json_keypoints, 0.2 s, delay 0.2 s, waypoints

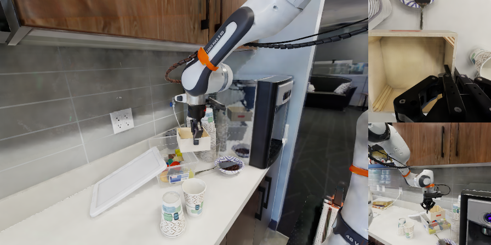R 522 -23 216, 3 1 -100, -81 58 -2, 5. Camera 90 462 527, 68 -66 -33, -71 -71 -4
{"arm": {"points": [518.0, -23.7, 336.2, 532.0, -29.9, 216.5, 511.4, -15.2, 216.0]}}

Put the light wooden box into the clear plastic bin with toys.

{"arm": {"points": [655.7, -35.0, 329.1, 663.7, -41.1, 209.1, 647.4, -29.4, 209.1]}}
